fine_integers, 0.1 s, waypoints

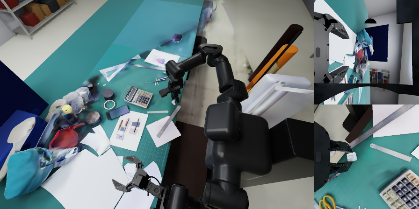R 296 -394 33, -10 -9 -99, 67 -74 0, 38. L 485 233 212, 96 -14 -25, -15 -99 0, 108. Camera 250 319 1037, 15 -53 -84, -96 -28 1
29582,-39417,3309,28824,11028,-2016,3798,48455,23300,21244,24038,-1789,18696,10780

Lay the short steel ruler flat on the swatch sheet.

33278,-34189,6309,29792,9002,-1255,3924,48455,23300,21244,24038,-1789,18696,10780
